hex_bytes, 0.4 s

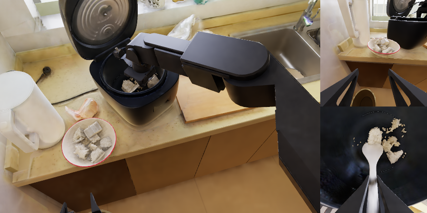R -59 612 512, -1 100 7, 56 -5 83, 16. L -227 683 138, -33 24 91, 94 0 34, 70. Camera 773, 0 83 56, 100 0 0

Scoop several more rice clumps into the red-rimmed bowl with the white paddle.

8177FE81480C8547DAFFF8008008008008008004BB
